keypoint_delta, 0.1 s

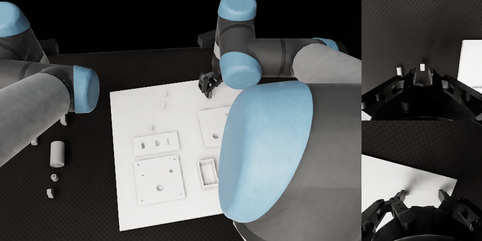R 114 742 529, 0 100 0, 91 0 42, 78. L -312 687 433, 0 100 0, 99 0 15, 30. Camera 760, 0 87 50, 100 0 0

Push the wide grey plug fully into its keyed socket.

R500500500496500498504500502 L500501499504501501495501500
